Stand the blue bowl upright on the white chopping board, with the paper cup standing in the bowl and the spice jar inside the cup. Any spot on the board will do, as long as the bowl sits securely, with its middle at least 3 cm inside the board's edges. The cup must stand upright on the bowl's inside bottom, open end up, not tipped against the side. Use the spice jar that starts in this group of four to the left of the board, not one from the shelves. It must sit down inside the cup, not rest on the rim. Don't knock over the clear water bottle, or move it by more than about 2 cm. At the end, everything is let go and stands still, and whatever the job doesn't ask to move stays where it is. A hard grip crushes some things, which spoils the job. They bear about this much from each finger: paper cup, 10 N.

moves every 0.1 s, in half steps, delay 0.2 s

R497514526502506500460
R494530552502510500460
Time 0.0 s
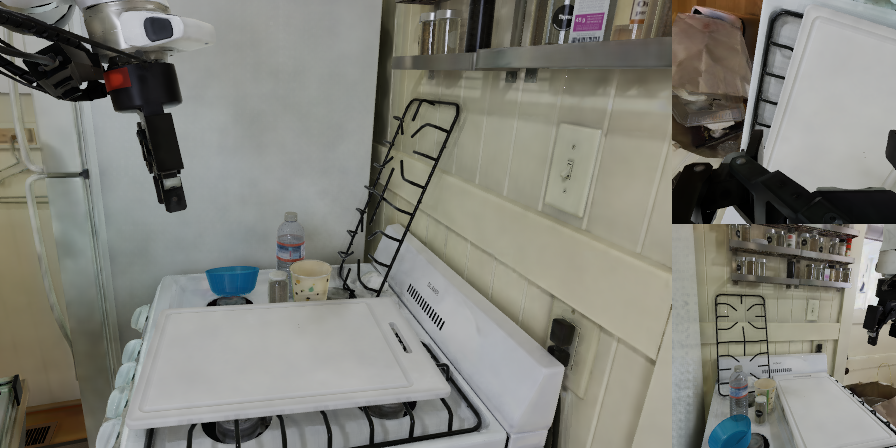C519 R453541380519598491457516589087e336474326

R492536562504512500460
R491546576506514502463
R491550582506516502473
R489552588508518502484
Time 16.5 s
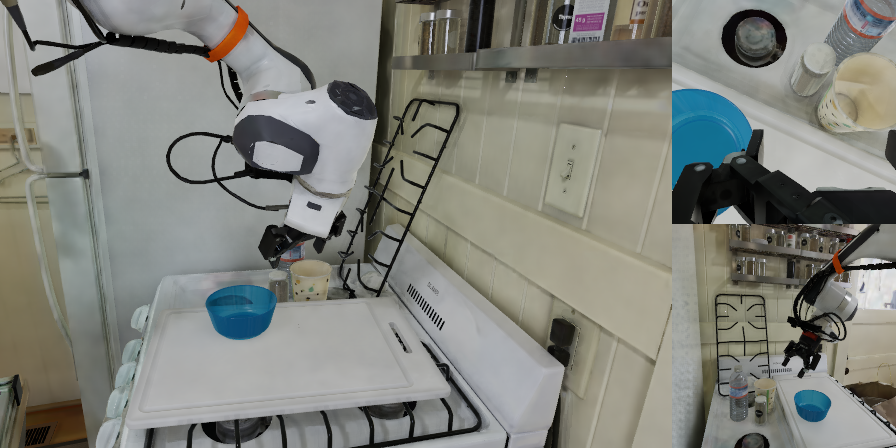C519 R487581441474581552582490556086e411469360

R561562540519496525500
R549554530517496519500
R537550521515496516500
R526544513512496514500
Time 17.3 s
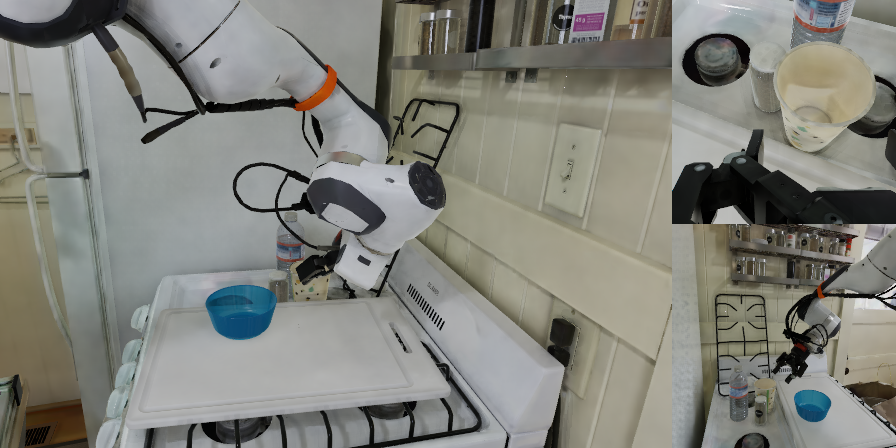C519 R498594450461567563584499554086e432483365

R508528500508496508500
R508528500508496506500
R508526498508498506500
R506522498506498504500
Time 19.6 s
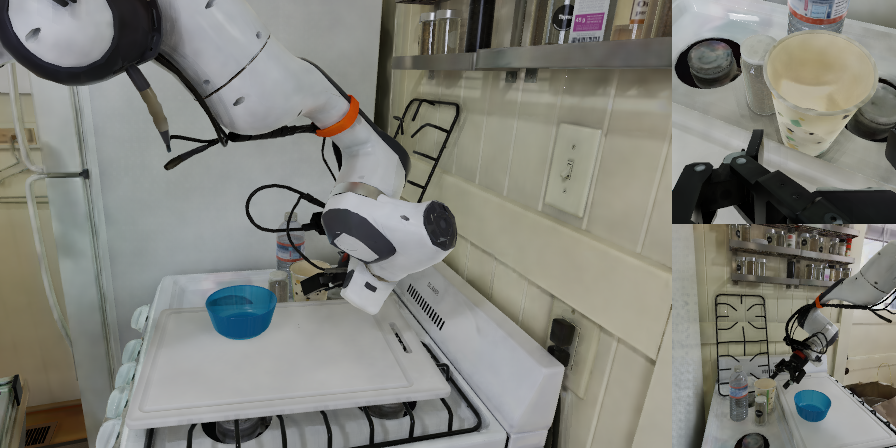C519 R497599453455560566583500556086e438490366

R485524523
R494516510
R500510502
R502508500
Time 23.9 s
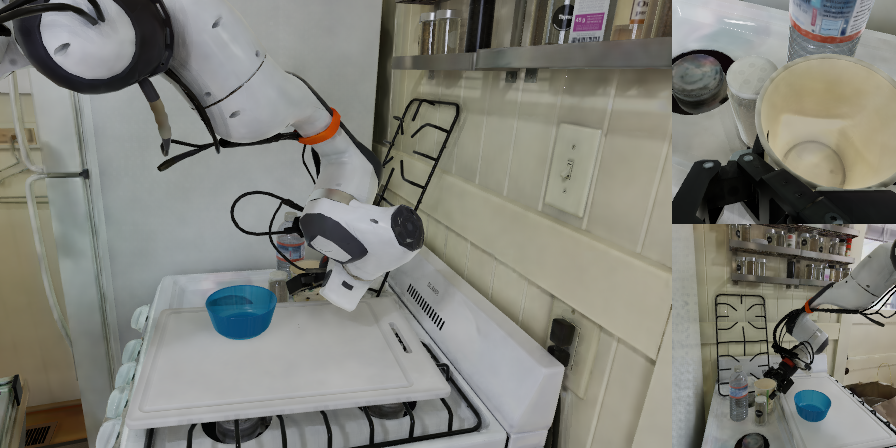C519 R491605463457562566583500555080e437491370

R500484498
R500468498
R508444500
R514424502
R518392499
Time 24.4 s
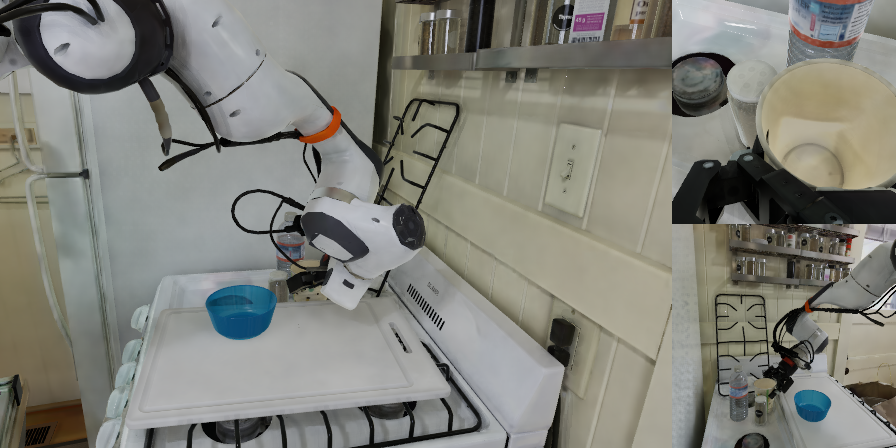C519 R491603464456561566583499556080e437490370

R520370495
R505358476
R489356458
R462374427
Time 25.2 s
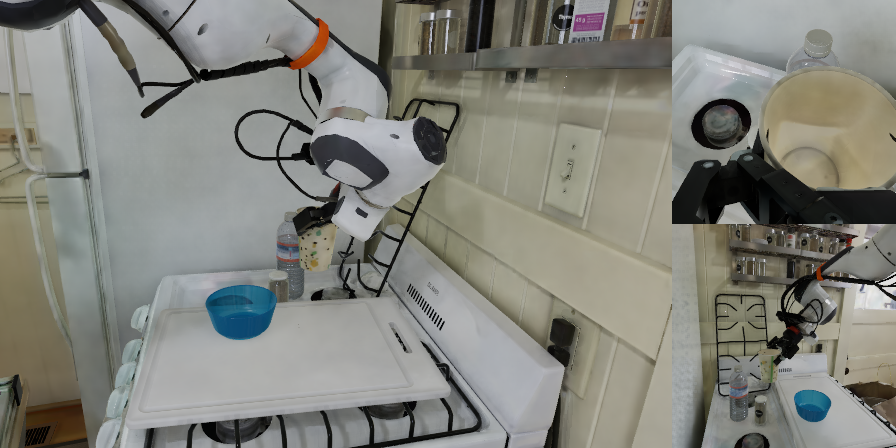C519 R491569457455560566582499557080e424477363

R413476405
R413480407
R415482407
R417488407
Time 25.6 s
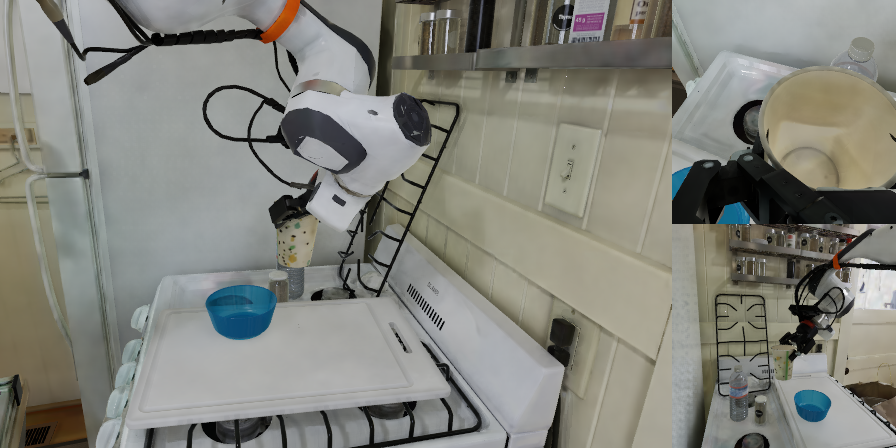C519 R482564445455561565583502555080e414469357

R421492411
R427498418500500494500
R436500428500500494500
R446510442500500494500
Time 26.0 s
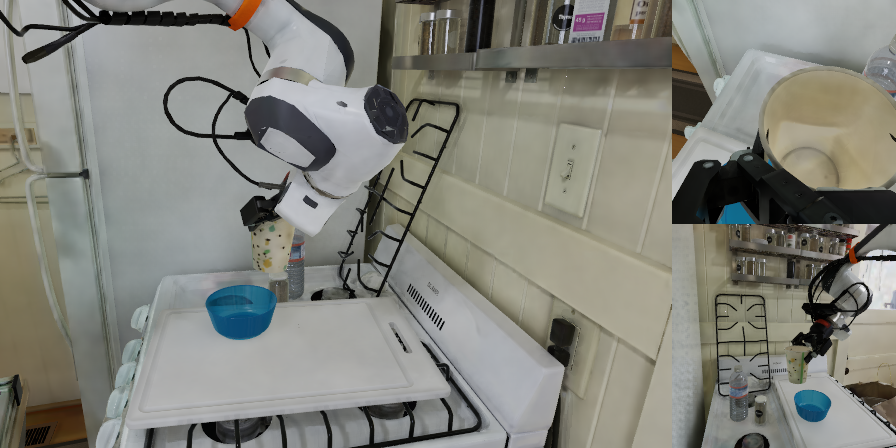C519 R473562434455560566583502555080e404465353

R456518453500498494500
R465522463
R473522469
R477520473
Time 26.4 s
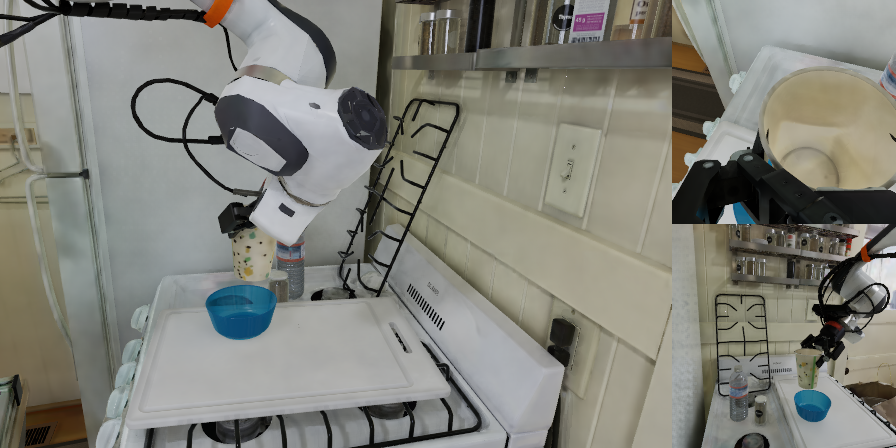C519 R467564428455560566583502555080e399463351

R481518473498500494500
R483516475498500494500
R483516475498502492500
R485514476498502492500
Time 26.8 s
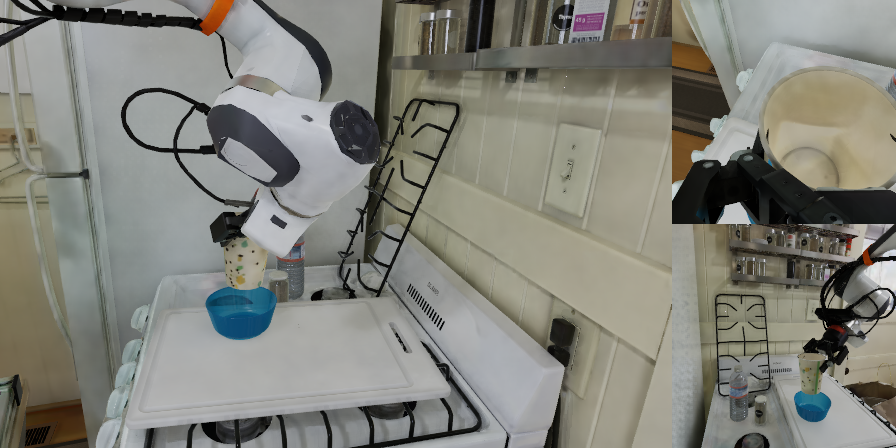C519 R465566426454560566583503556080e398463350

R489512478498502492500
R493508482498502490500
R495506484498500490500
R496506486498500490500
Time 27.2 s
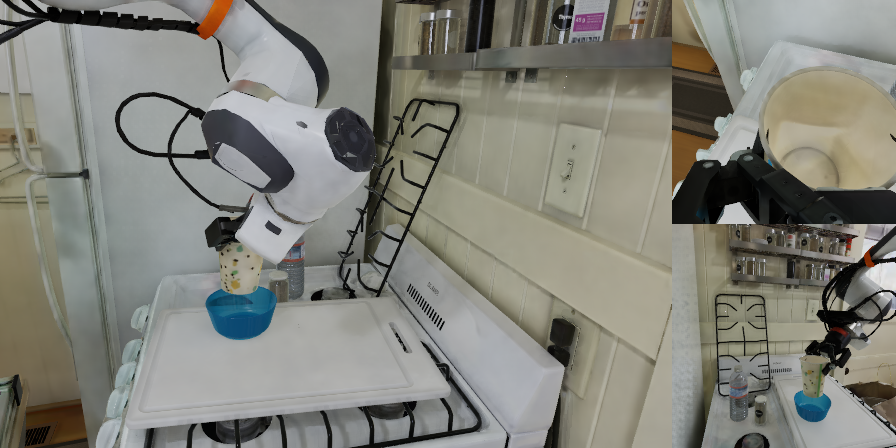C519 R464567425454559566583503556080e398462350

R498506486498502492500
R496506488498502492500
R496504492
R496502496
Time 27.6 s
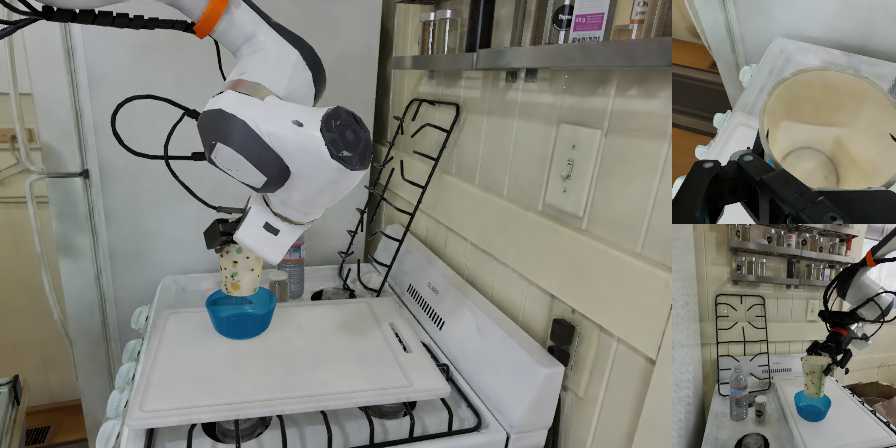C519 R464568423456561566583501555080e396462350

hold
hold
hold
R504502502
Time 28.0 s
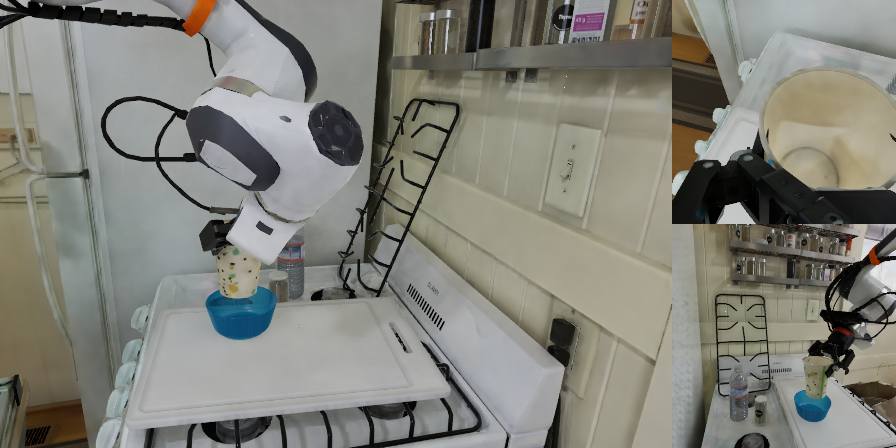C519 R463568423457562565583500555080e394462349

hold
R504520504
R506538508
R504554508
R504562510
R504560512
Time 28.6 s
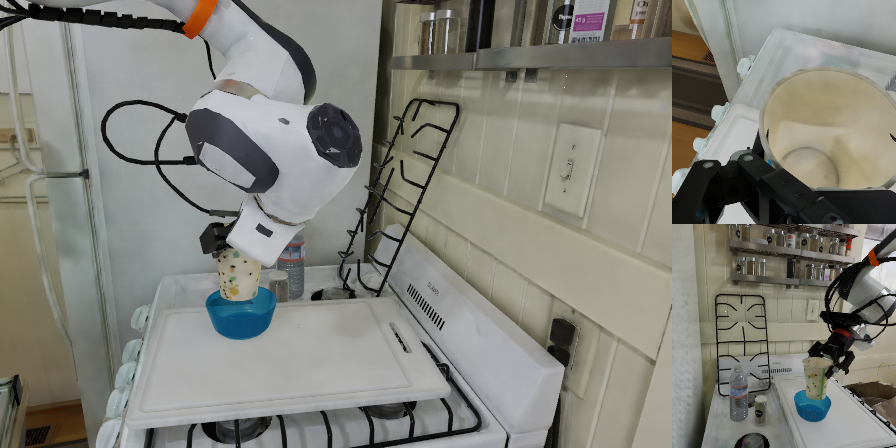C519 R463571422458563565583500555080e396462350

R506554514
R507546516
R507538518506502504500
R507526520506502502500
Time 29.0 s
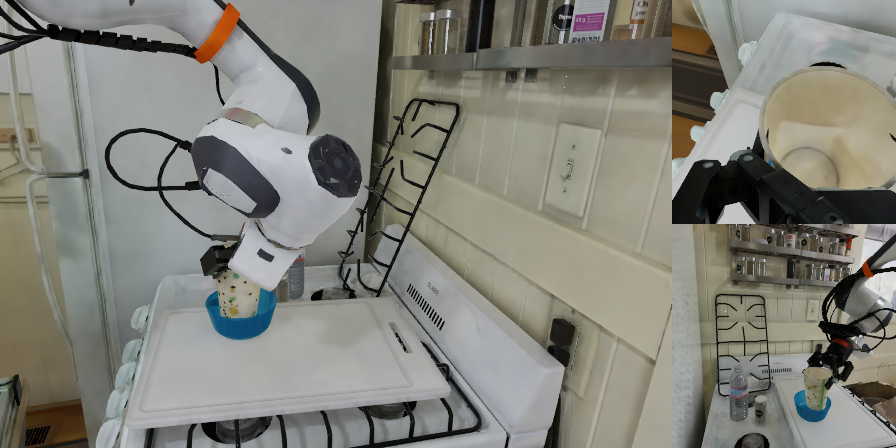C519 R463579422457564564583501556080e400463351

R507522520506502502500
R507520520506502502500
R509518520504504502500
R507520520504504502500
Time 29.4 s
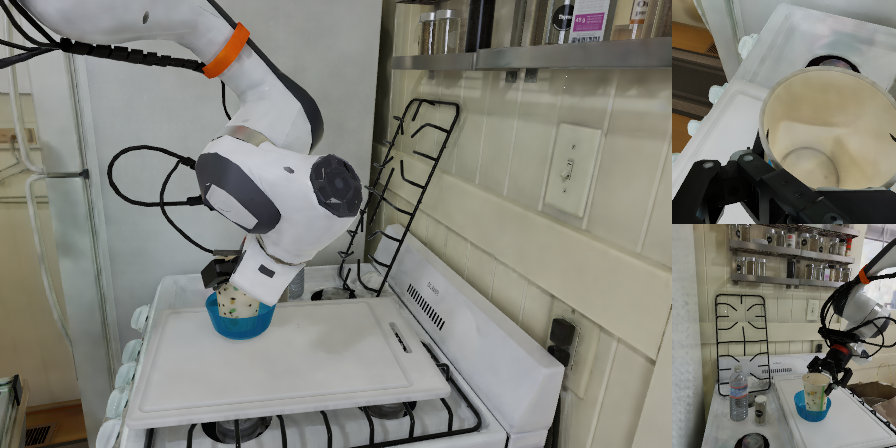C519 R463583422456563564582501557080e403464352

R507520518504504502500
R505518518506504502500
R505514518506504502500
R505510518506502502500
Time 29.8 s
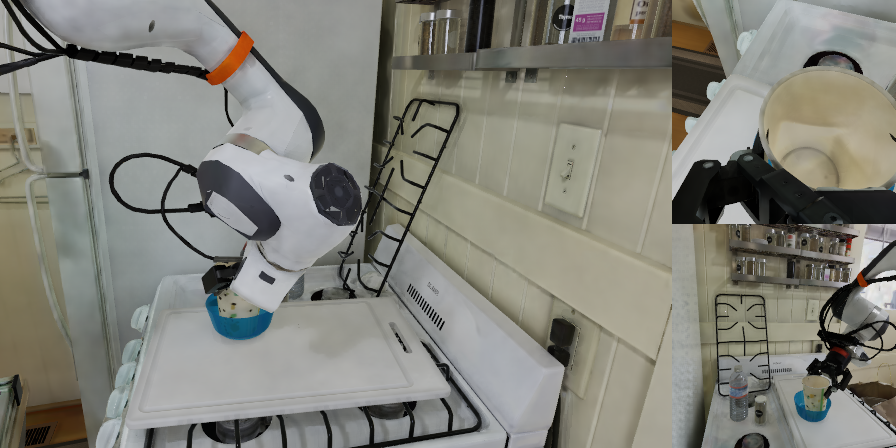C519 R463586422456563564583501556080e405465352

R505506516
R505504516
R507502516
R507502516
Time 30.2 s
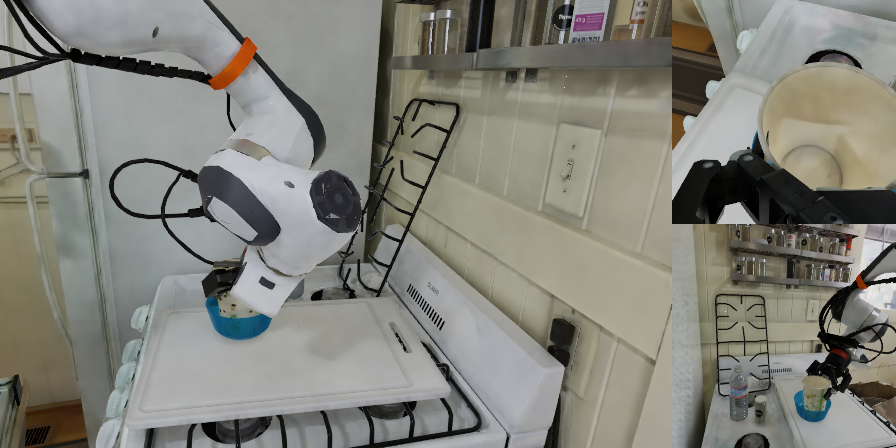C519 R463587422456563564582500557080e406465352

R505502516
R504502512
R506502508
R506500504
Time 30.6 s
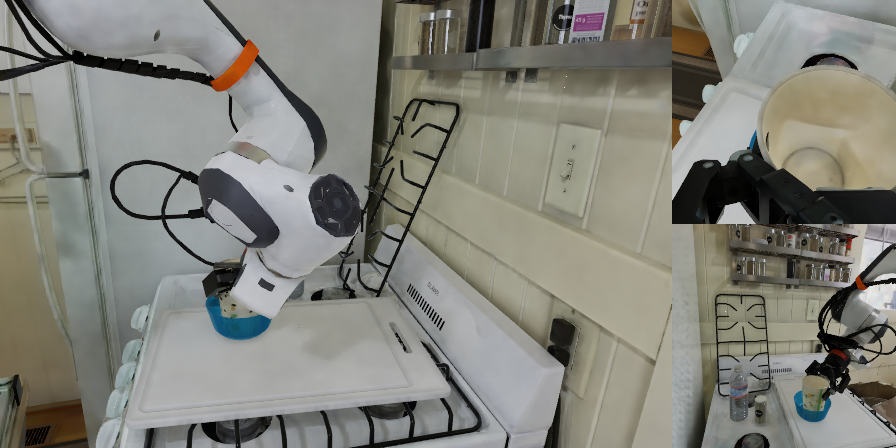C519 R463587424456562565583500556080e407465353

R506500500
hold
hold
hold
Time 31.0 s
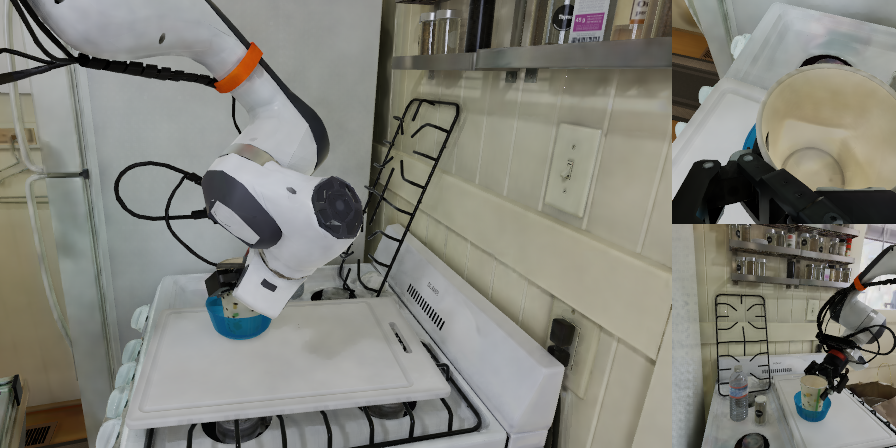C519 R464587424456561566583500556080e407466353

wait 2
R496498500498500500506
R498498498498500500506
R498498498498500500505
hold
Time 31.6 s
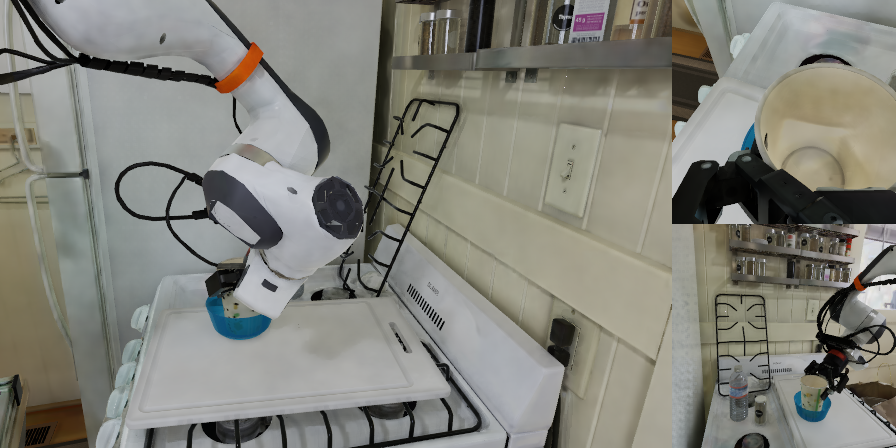C519 R464587425456561566583500556087e407466353

hold
hold
hold
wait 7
R496502498
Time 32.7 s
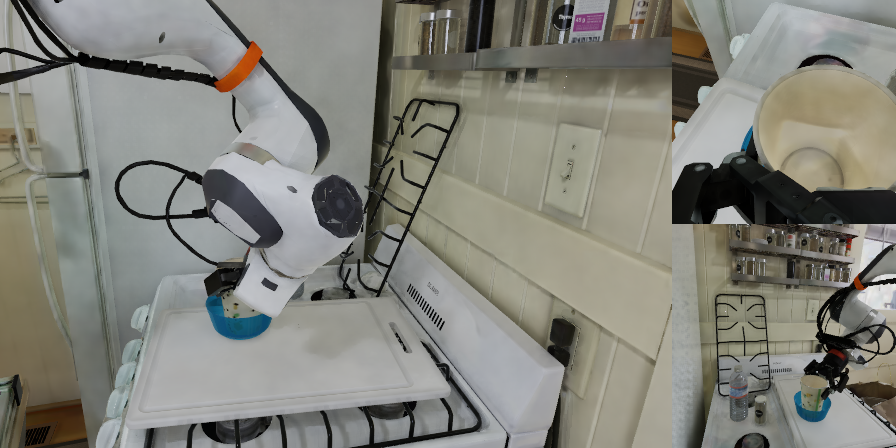C519 R464587425457562566583500555086e407466353

R496502498
R498502498
hold
R507496484
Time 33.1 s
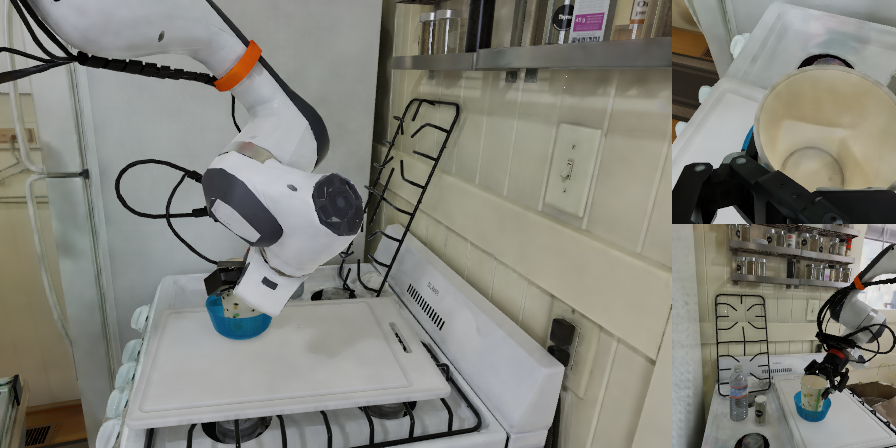C519 R464587424456562565583500556086e407465353

R519490469
R532476449500502500500
R544462436500504500500
R542456441
R536428449490508498500
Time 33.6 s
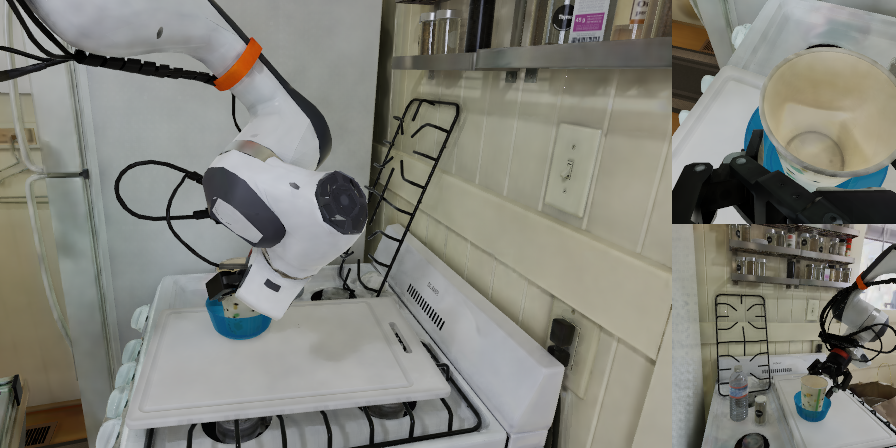C519 R467586418458564564584500555086e406465352

R529406459478514497500
R516394499468518493500
R505390536464522489500
R498424570464522487500
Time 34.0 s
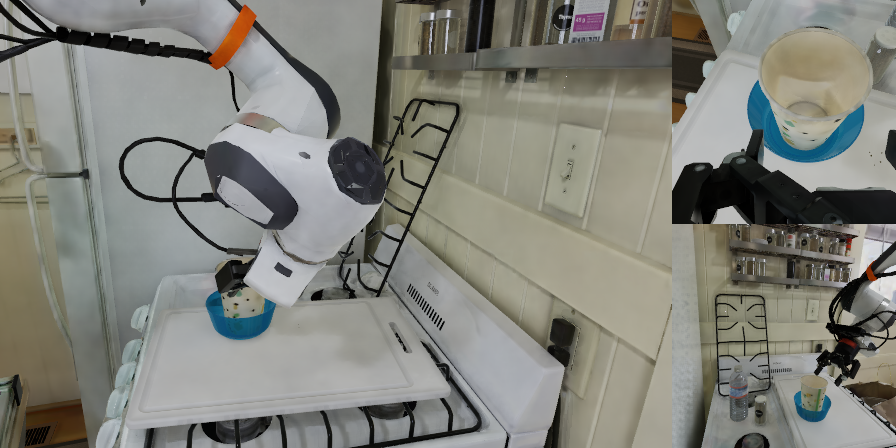C519 R473577411463571560587503549086e399463349

R495460590464520487500
R495492582472516491500
R501516580472516493500
R507526578472518495500
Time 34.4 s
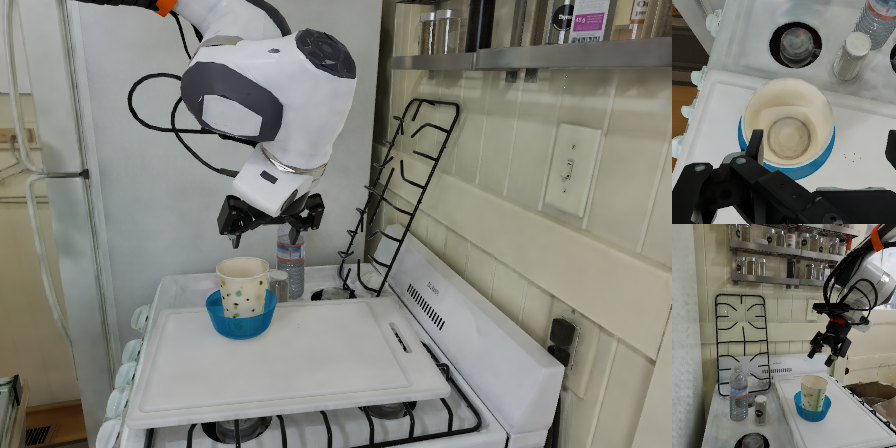C519 R473565423475584549592505538086e388461349

R510526572476516495500
R513528582476516495500
R517532589474516495500
R517532583476514497500
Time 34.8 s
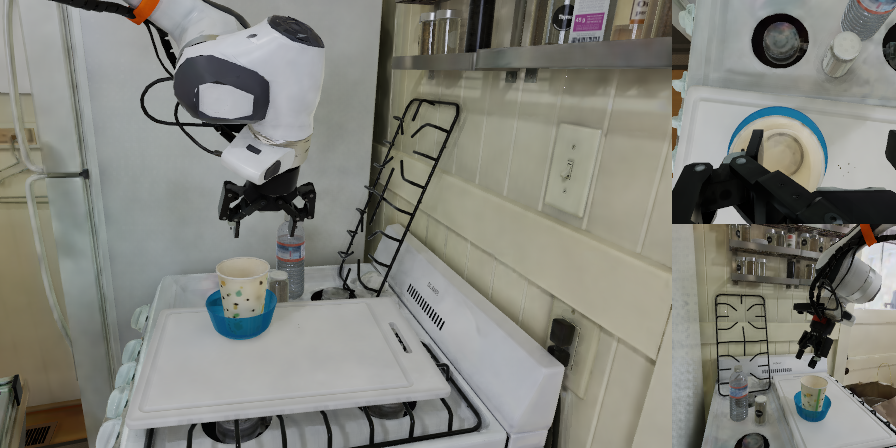C519 R472567433484591538596504529086e387461352

R517536591476514497500
R517542595474516497500
R519542587476516499500
R517548589476516499500
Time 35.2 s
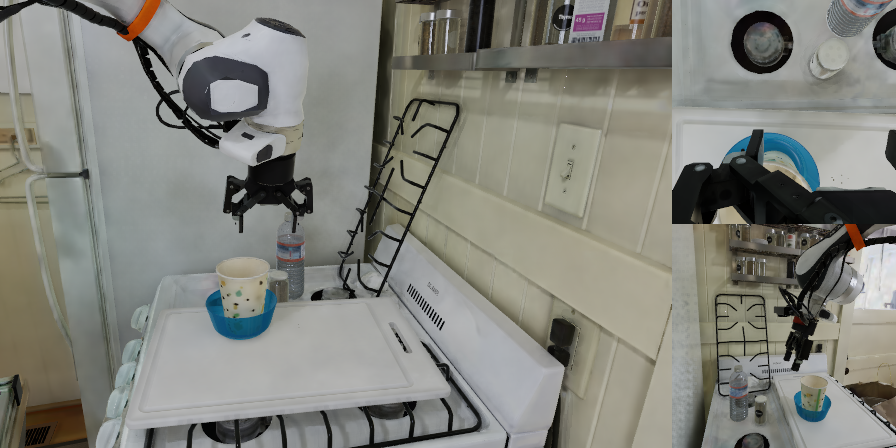C519 R473570444492596525598503520086e392462357

R519552583478516499500
R519554575480514501500
R516548561484510503500
R516548545486510504500
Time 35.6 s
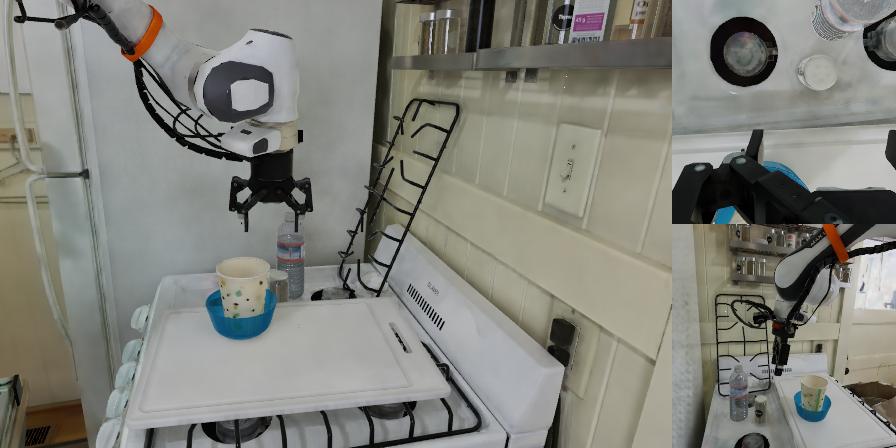C519 R473575455499599513599500511086e399465363

R515546532486508504500
R511544522486506504500
R509542516486506504500
R506538512486504506500
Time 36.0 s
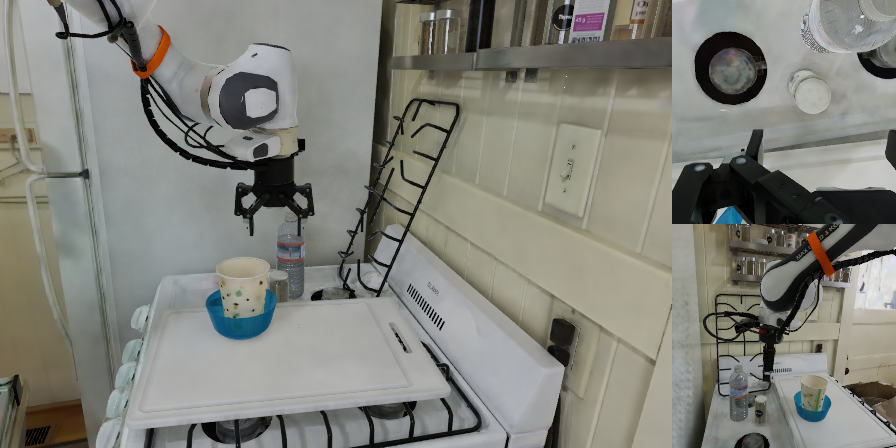C519 R474579461501600508600498507086e405468368

R506536510488504506500
R506534508488504506500
R506534508488504506500
R506532506488504506500
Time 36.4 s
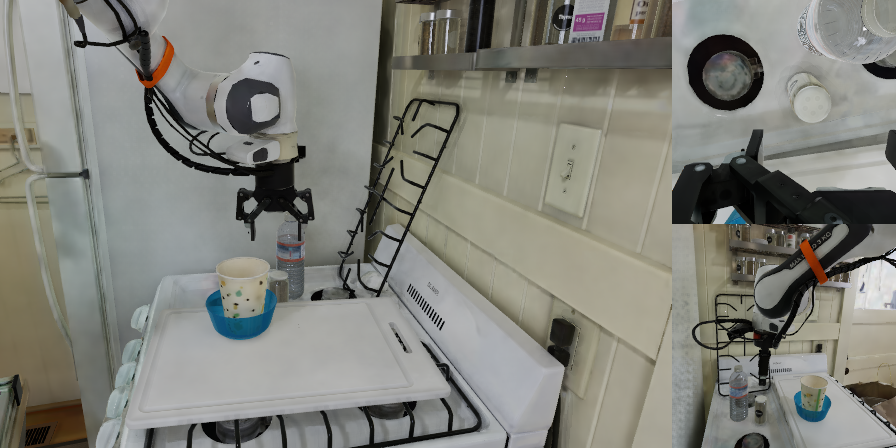C519 R474582462503600504600497504086e407470370

R506528504490502506500
R506524502492500506500
R506520498494500506500
R504518496494500506500
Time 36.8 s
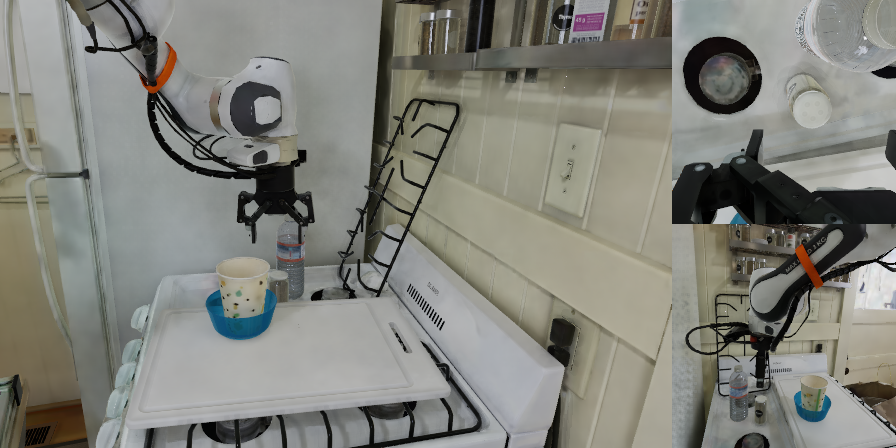C519 R475584464503600502600497503086e409471372

R504518496494500506500
R504518496494500508500
R504516498496500506500
R504514502
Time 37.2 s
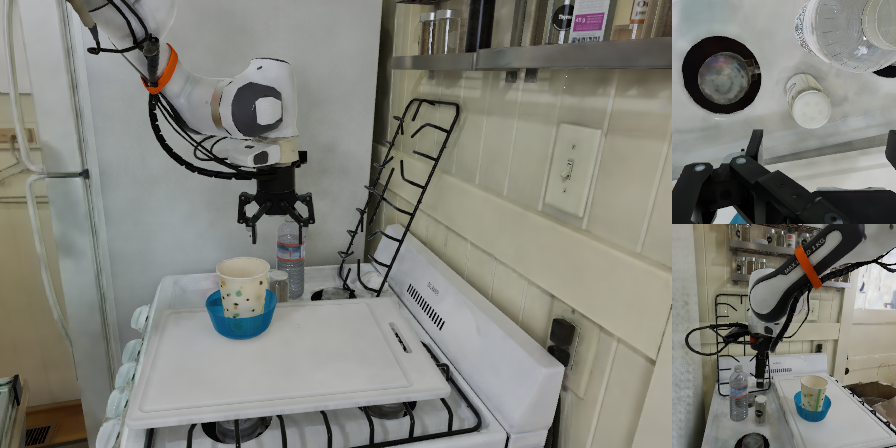C519 R475585463502600501600498502086e409472373

R502508502
hold
hold
R496494500
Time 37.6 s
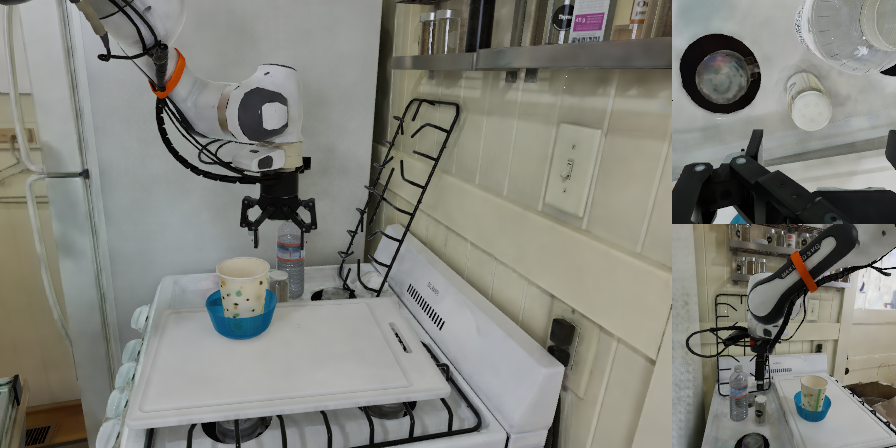C519 R476587463500600499600500502086e411473374

R496496498
R496496498
R498498496
R498498496
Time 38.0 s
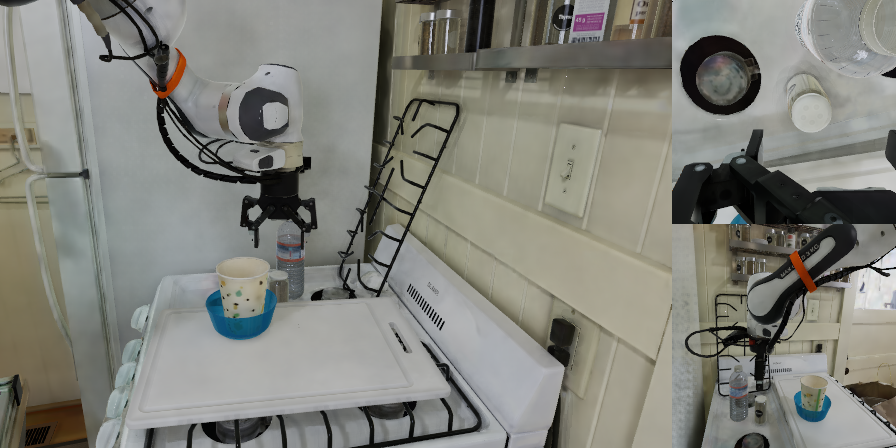C519 R475587464500600500600500502086e411473374

R498498496
R498498496
R498498496
R498498496
R498498496
R496498496
R496498496
R496500496
hold
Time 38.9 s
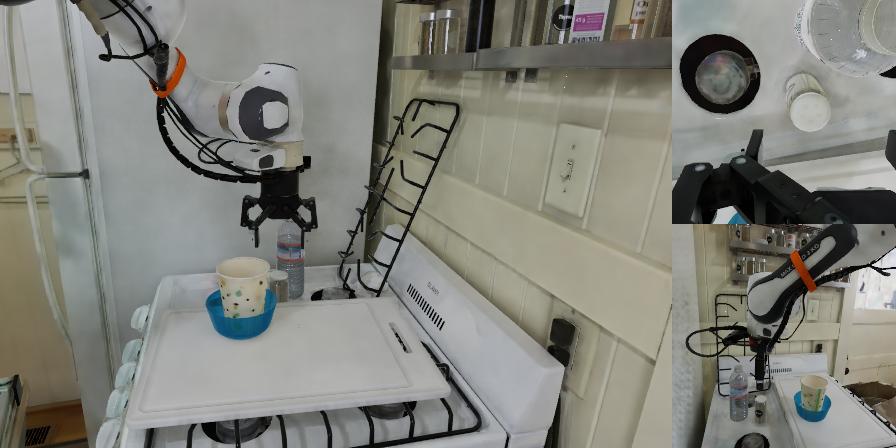C519 R476586463500600500600500503086e411473374

hold
hold
hold
hold
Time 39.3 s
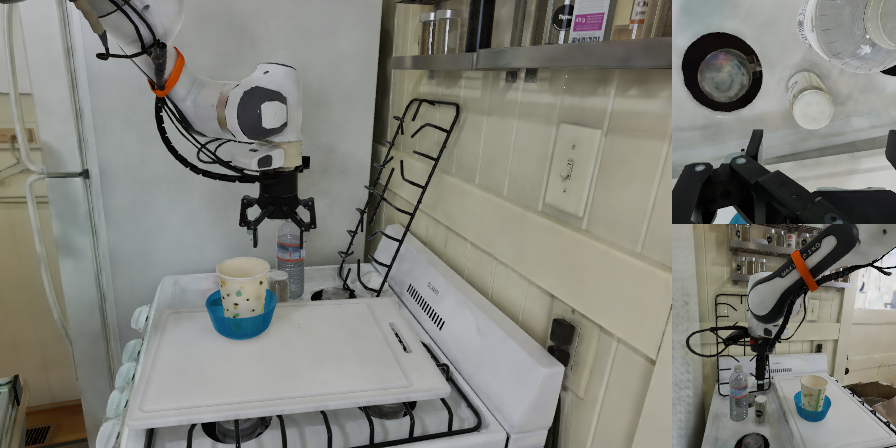C519 R475586463500600499600500503086e411473374

hold
R502524502500500500481
R502544504500500500481
R502546504500500500484
R506554510502500498495
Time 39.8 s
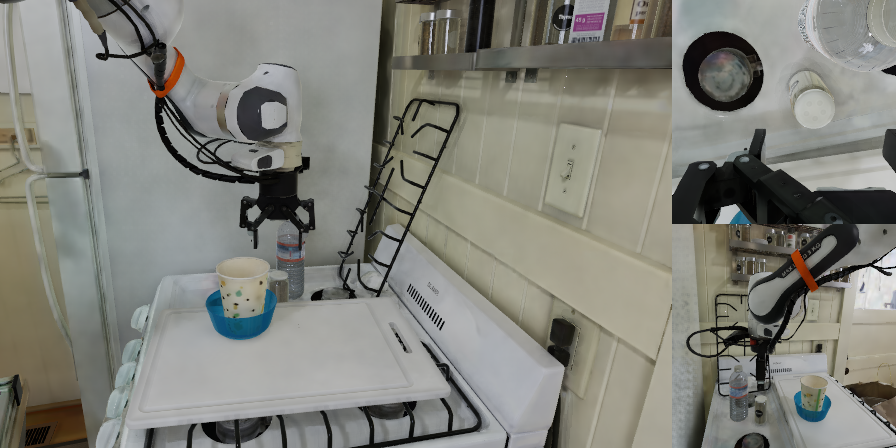C519 R475587462500600499600500502073e411473374

R508554514
R509550516
R509546516
R511538516
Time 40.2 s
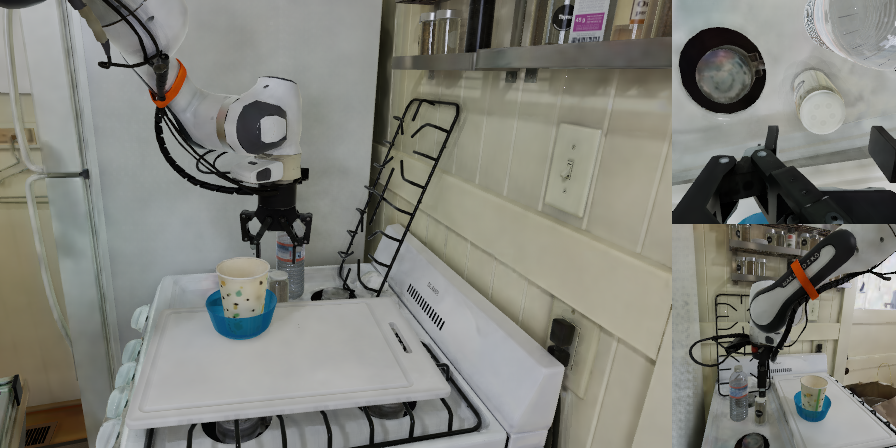C519 R474593461499600499600501502067e412474375

R510534514
R510532514
R510532514
R510534514
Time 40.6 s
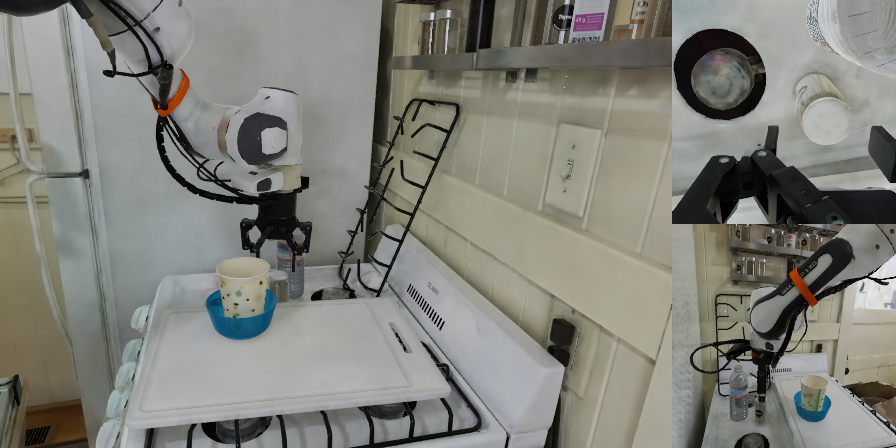C519 R474597462498600500600502502067e414475376

R510530514
R510524514
R512520514
R512516514
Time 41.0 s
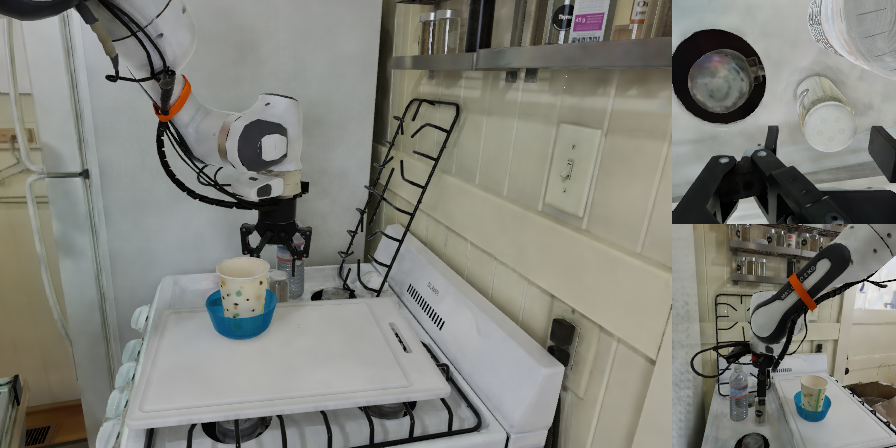C519 R474599462498600500600502502067e415476376

R508514512
R506508510
R506504508
R506498506
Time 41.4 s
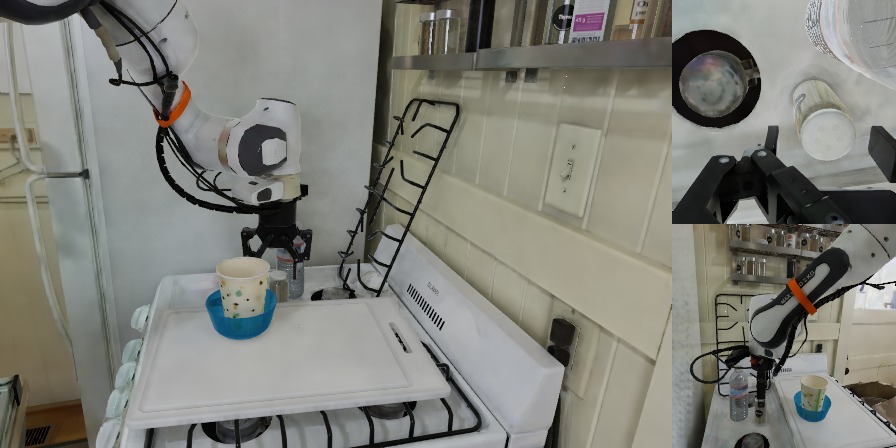C519 R474602463500600500600500503067e415477377

R504496504
hold
hold
hold
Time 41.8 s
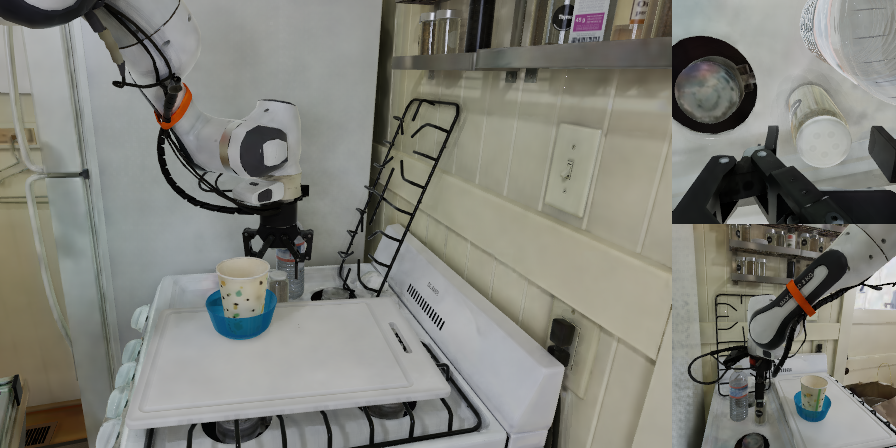C519 R475601464501600500600499502067e416477378

hold
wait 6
R498500498498498502471
R498500498498498502471
R500500500500498502475
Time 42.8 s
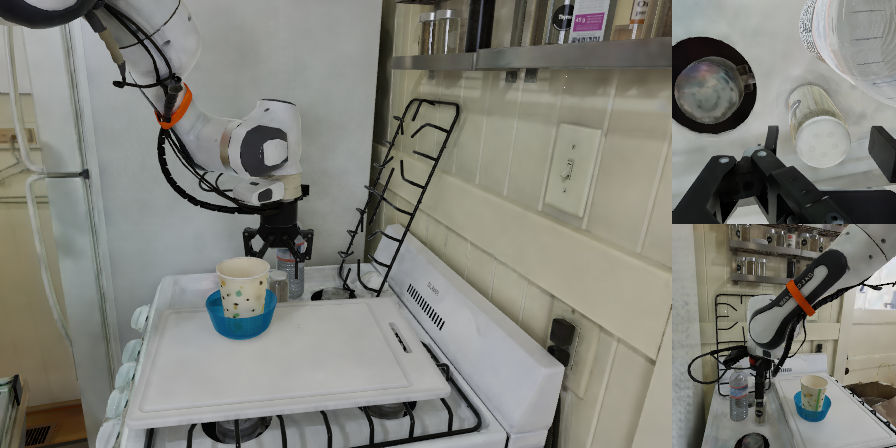C519 R475602463501600500600499502064e416477378

R502500502500498500485
hold
hold
hold
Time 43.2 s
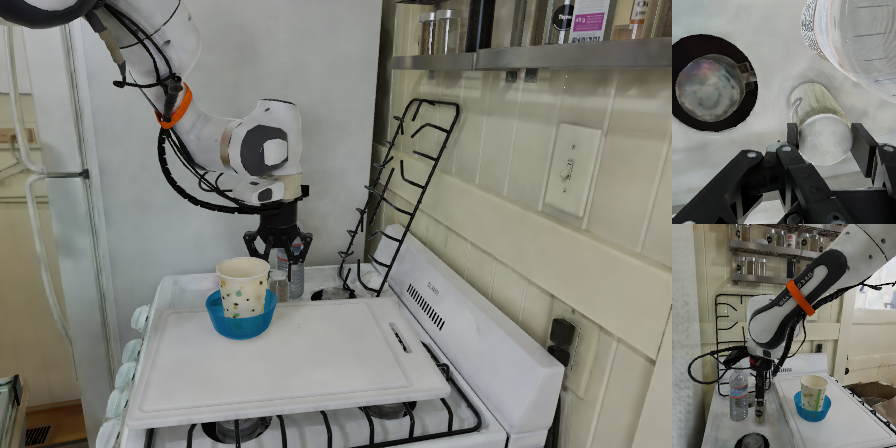C519 R475601463500600499600500502041e416477378

hold
hold
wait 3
R498472494
R496444488
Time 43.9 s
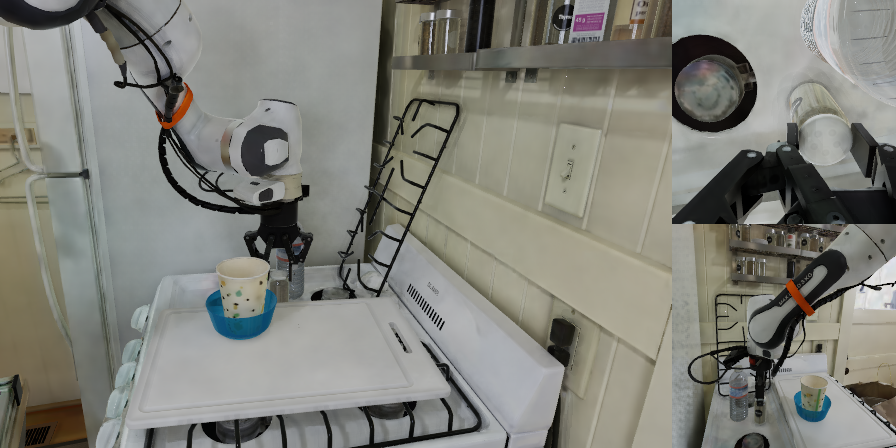C519 R475601463500600499600500503041e416477378

R493404482
R489368474
R483346467
R477336461
